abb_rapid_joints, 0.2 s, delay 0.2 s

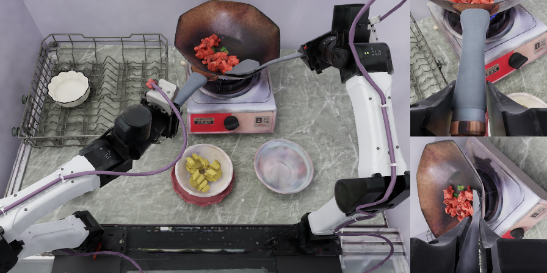R joints 5 90 110 -60 7 65, 407 -259 352, 77 -6 -64, -58 -47 -66, 12. L joints -46 61 47 0 -18 -4, 287 74 259, 86 -46 -22, -47 -88 -1, 35. Camera -179 23 956, 48 -4 -87, -1 -100 4
T_ROB_R: MoveAbsJ [4.6,90.3,109.5,-59.7,7.3,64.6], vmax, fine, tool0;
T_ROB_R: g_MoveTo 12.4;
T_ROB_L: MoveAbsJ [-46.1,60.7,47.0,-0.2,-17.6,-4.0], vmax, fine, tool0;
T_ROB_L: g_MoveTo 34.7;

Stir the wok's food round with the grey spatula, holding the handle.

T_ROB_R: MoveAbsJ [9.9,90.2,109.5,-51.9,20.6,55.0], vmax, fine, tool0;
T_ROB_R: g_MoveTo 0.0;
T_ROB_L: MoveAbsJ [-46.0,61.0,47.1,2.2,-17.6,-3.2], vmax, fine, tool0;
T_ROB_L: g_MoveTo 0.0;
